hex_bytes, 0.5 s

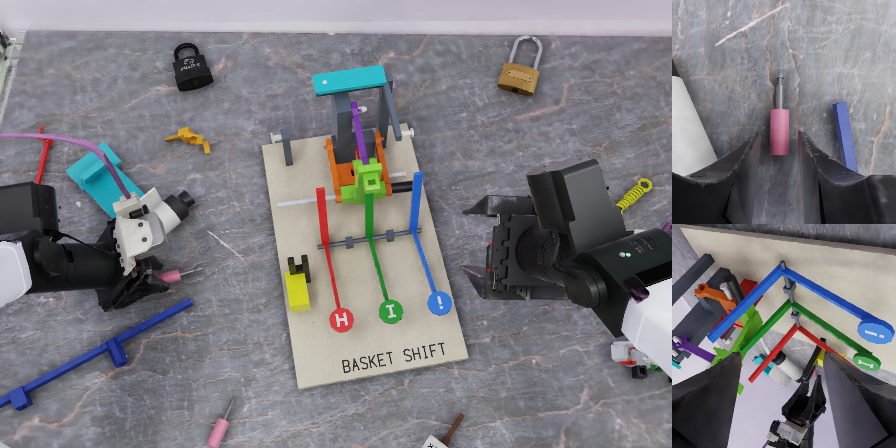R 159 716 311, -18 86 48, -5 48 -88, 60. L -248 838 317, 72 62 29, 36 2 -93, 27. Camera 868, -1 91 42, 100 1 0

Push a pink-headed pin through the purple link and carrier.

80080080080080080052C7FC806800800800800B26
